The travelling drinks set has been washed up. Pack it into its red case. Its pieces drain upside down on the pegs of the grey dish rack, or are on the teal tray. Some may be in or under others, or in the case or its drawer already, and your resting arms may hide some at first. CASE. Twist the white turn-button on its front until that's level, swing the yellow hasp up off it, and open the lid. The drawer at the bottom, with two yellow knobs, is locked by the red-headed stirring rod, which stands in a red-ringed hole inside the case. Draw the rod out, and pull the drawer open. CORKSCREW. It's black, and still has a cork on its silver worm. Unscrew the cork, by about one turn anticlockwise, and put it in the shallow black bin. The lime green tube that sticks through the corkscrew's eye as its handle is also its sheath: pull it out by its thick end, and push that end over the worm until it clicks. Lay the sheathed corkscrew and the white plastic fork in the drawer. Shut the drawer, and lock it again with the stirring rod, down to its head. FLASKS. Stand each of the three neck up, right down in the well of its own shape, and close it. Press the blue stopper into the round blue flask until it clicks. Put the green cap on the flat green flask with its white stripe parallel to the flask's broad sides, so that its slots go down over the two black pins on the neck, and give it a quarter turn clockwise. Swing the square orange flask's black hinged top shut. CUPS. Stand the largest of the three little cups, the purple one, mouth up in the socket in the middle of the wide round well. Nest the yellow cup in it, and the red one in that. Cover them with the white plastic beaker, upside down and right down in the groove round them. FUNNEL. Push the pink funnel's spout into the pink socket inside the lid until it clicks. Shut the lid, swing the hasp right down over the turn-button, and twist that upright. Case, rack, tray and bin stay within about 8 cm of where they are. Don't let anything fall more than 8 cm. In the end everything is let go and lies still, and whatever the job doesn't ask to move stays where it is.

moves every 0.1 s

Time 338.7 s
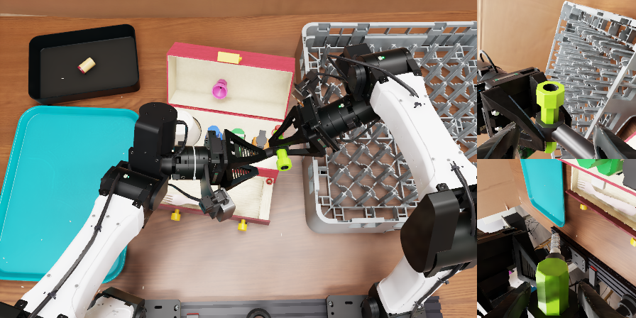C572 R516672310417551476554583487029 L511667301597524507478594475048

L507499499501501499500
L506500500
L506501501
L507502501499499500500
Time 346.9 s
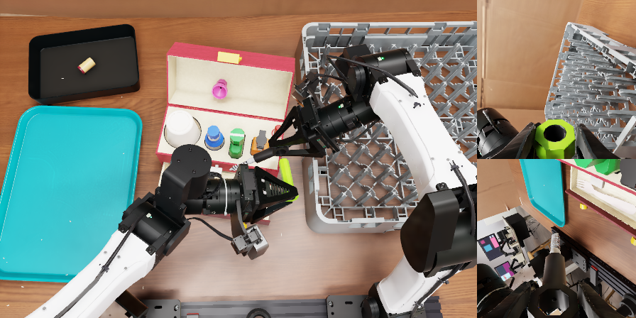C572 R516672310417550476555582485028 L523664285597522506480595477024

hold
hold
hold
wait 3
L490507501491491505500
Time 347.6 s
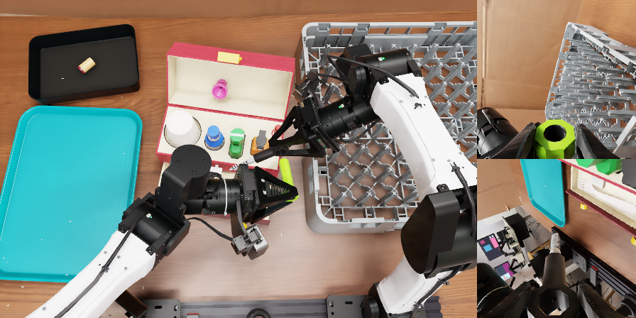C572 R516672310417551476554583485028 L523665285597523506479595476024

L481514501482482509500
L471514504473471513500
L467511510469463514500
L465513516465459515500
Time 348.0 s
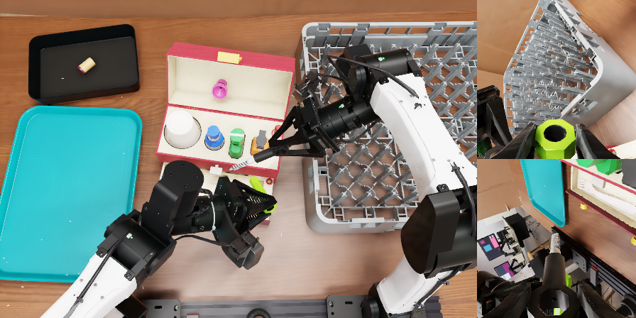C572 R516672310417551476554583485028 L513673283587545520474578443024

L464510522465456515500
L463514531463455514500
L462520537460454513500
L464521540460455511500
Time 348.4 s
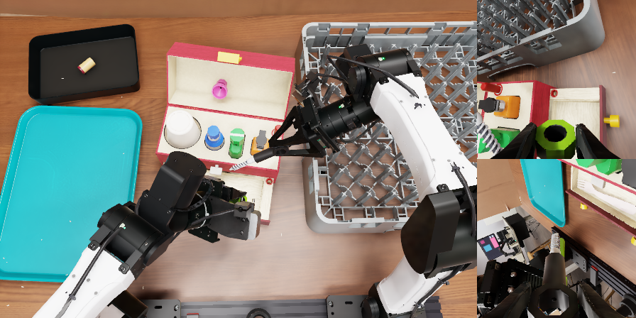C572 R516672310417551476554583485028 L501682288563573527494540408024

L467519538461458508500
L478508535472468504500
L487502534482477501500
L497498526491488500500
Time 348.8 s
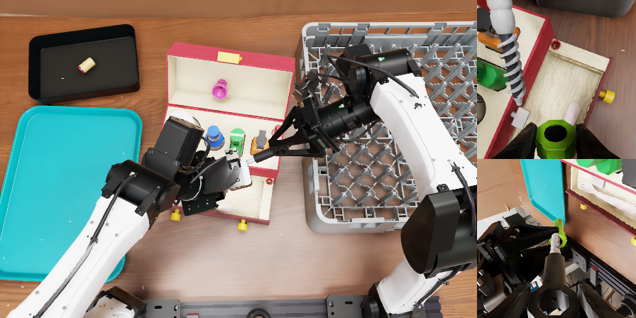C572 R516672310417551476554583485028 L493688298548585521524510403024

L502497519496495499500
L503495511
L502494508
L502492508
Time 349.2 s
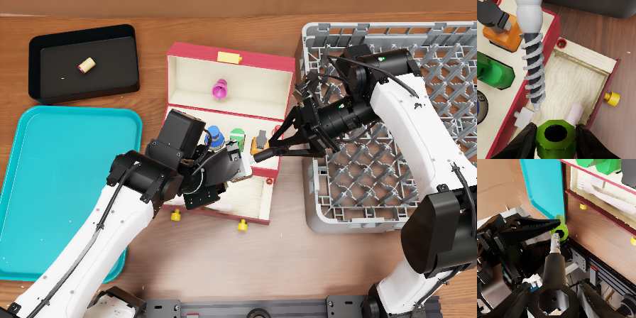C572 R516672310417551476555583485028 L493689300547586520526508404024

L502492508
L502492508
L501494504
L501497501
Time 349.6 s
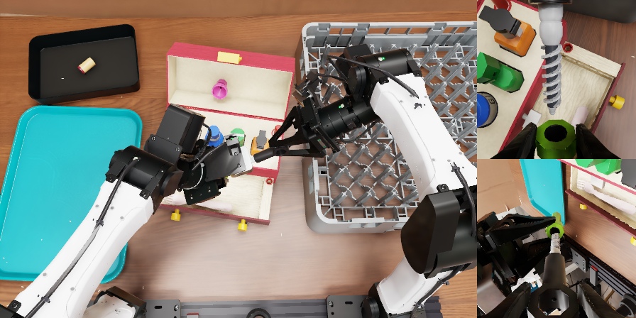C572 R516672310417551476555582485028 L494687302548585521527508404024

hold
hold
hold
hold
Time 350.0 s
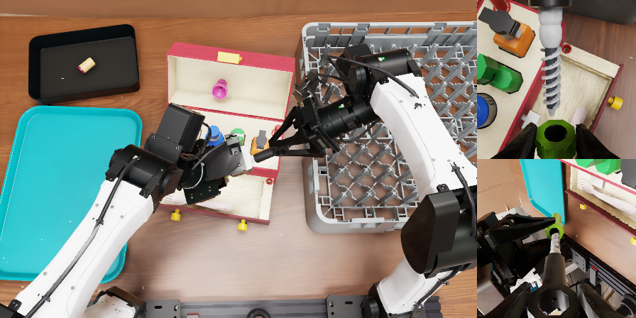C572 R516672310417551476555582486028 L494687302548585520527508404024

hold
L505499501500501503500
L509498501500503505500
L508497504500501505500
L505497505501499504500
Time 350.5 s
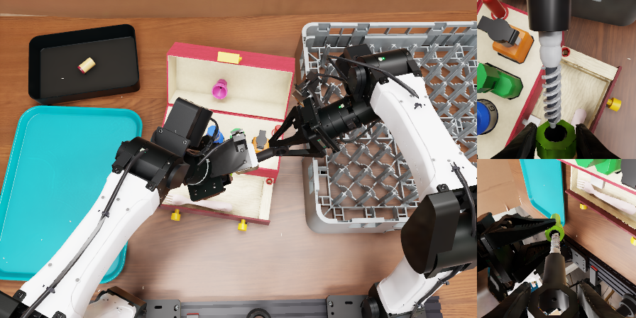C572 R516672310417551476555582486028 L496685303547587518525507403024

L501498504501498503500
L500500502
hold
L501502500
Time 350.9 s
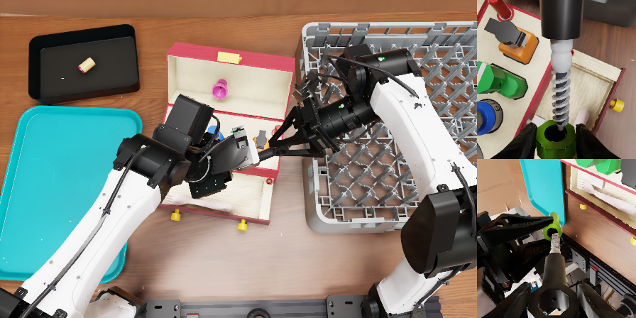C572 R516672310417551476555582486028 L496685304546587519526508404024

hold
hold
hold
hold
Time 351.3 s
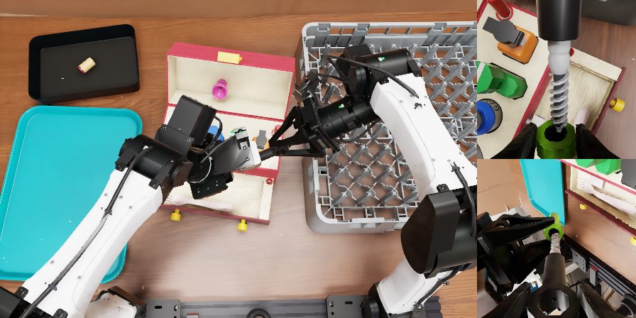C572 R516672310417551476555583486028 L496685304544587520526508404024

hold
hold
hold
L502500500
L504500499
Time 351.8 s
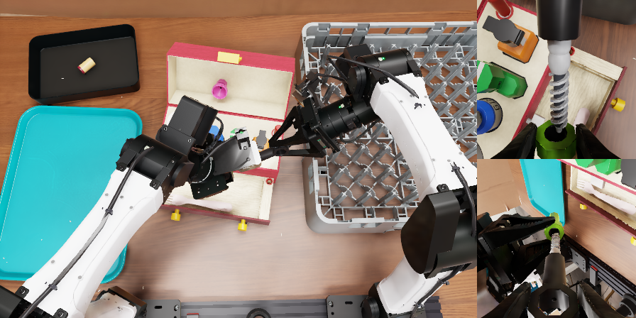C572 R516672310417551476555583486028 L496685303544588520526508404024

L503500499
hold
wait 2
L503498502
L506497502
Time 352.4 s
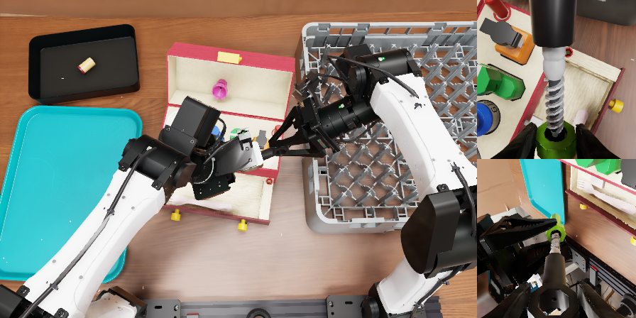C572 R516672310417551476555583486028 L497685303544588519526508404024

L507496503
L507496502
L506496502
L506497501
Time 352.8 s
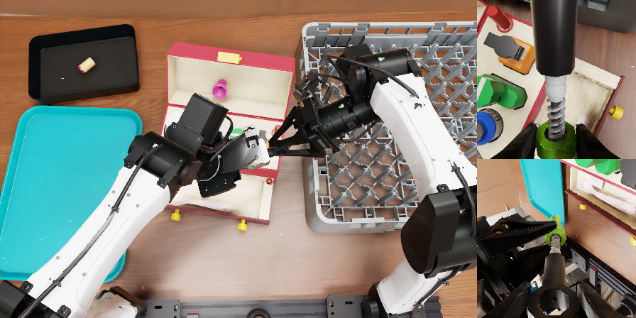C572 R517672310417551476555582486028 L500684304544588520526509404024

L506497501
L507496501
L506496501
L506496500
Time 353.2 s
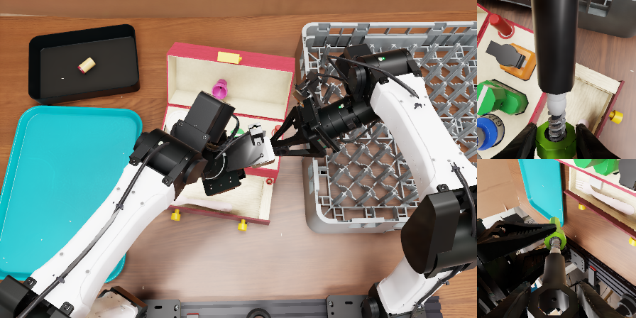C572 R517672310417551476555582486028 L501683305544588520526509404024

L507496500
L506496501
L507496501
L507496501
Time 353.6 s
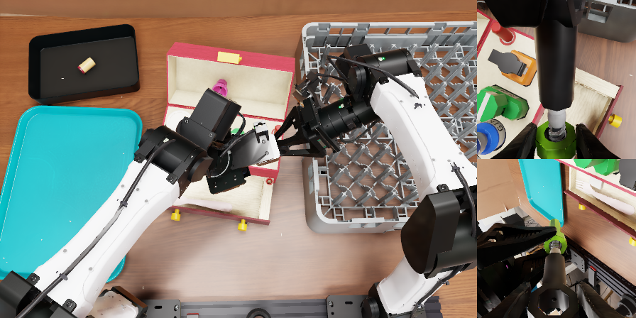C572 R517672310417551476555582486028 L504682305544588520526509404024

L508496501
L508496501
L508496501
L508495501
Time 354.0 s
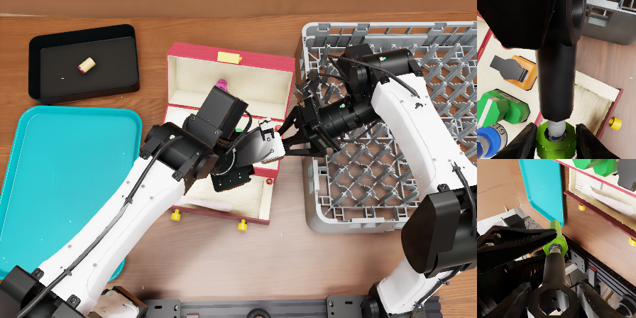C572 R517672310417551477555582486028 L505681306542588520527509404024

L510494501
R499499499 L512493501
L510494500
L512493501
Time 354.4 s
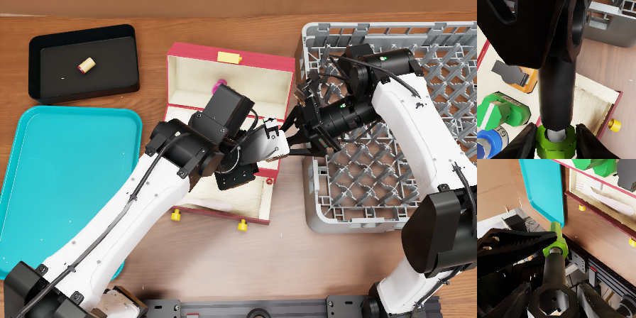C572 R517672310417551477555582486028 L506680306541589520527509404024

R498500499 L514492501
R498500499 L515491501500502497500
R498499498 L517489502500502496500
R498499498 L519488502501502495500
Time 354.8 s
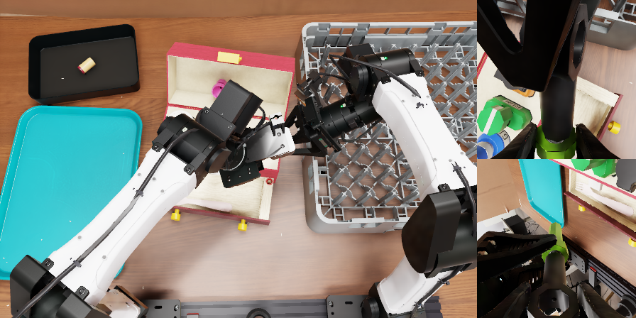C572 R517672310417551477555582486029 L509679307540589520527509404024

R498499498 L516490502501502495500
R498500499 L513493501500502496500
R498499499 L512492501500502495500
R498499498 L512492501501502495500
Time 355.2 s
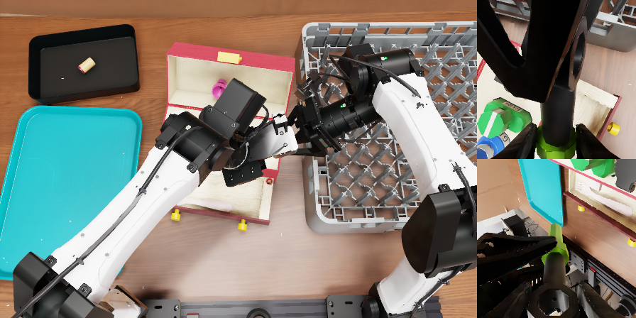C572 R517672310417551477555582486029 L509679307539590520527509404024

R498499498 L512492501501502495500
R498499498 L512492501501502495500
R498499498 L512492501501502495500
R498499499 L512492501501502495500
R498499499 L512492501501502495500
R498499499 L512492501501502495500
R498499499500499501524 L507496498500502495500
R498499499500499501524 L502500495500502496500
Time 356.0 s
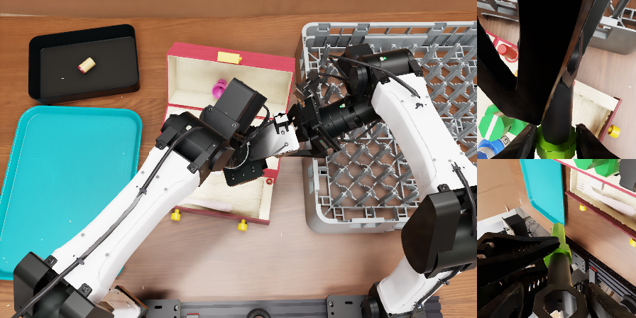C572 R517672310417551477555583486045 L510678307541589521527510404024

R499500500500500500513 L496500495501501496500
R498499500 L492503495501502497500
R498507502511491497500 L492503494
R499516505524482492500 L494503494
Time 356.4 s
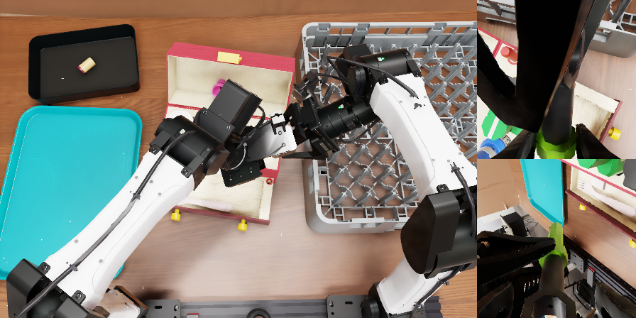C572 R516672310418552476555583492051 L509677307543588522527510404024

R503524515538473487500 L495503495
R507529523546467484500 L495504495
R511532531549462482500 L484512491
R516535536549460479500 L472519487499502498500
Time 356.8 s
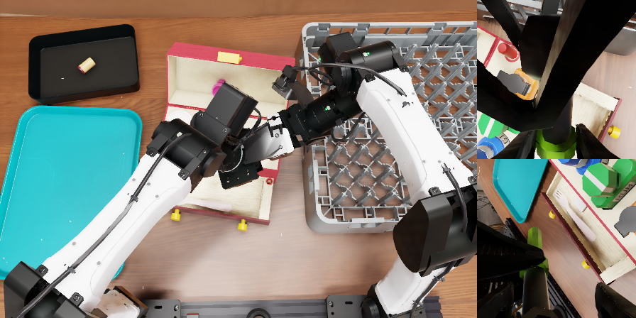C572 R514676313431569478556570544052 L507680306543588521527509404024

R519534542549458476500 L459531490503506506500
R525534547549458474500 L451538495507509513500
R528533550547458471488 L447550500511517525500
R527531550544458470488 L442561502512522535500
